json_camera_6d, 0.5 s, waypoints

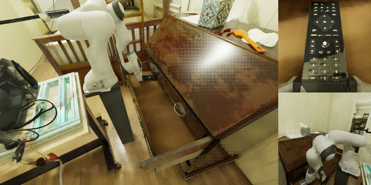R 27 -154 1195, 36 66 66, 1 71 -71, 55. Camera 772, -9 -71 -70
{"arm": {"position": [0.027, -0.154, 1.195], "rotation": [0.932, -0.262, -0.250, 0.009, 0.706, -0.708], "gripper": 0.055}}

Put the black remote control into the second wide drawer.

{"arm": {"position": [0.027, -0.152, 1.195], "rotation": [0.933, -0.261, -0.247, 0.009, 0.705, -0.709], "gripper": 0.069}}
